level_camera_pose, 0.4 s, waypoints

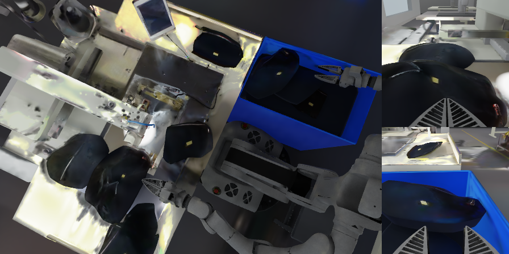R 701 1429 527, -81 46 37, 42 0 91, 47. L -228 1357 -60, -85 38 36, 39 -1 92, 0. Camera 1462, 0 99 15, 100 0 0
R675857382419546537542500591047 L443839235415538536539499592000

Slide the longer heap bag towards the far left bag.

R675857382419546537542500591048 L433840231413537532534499594000
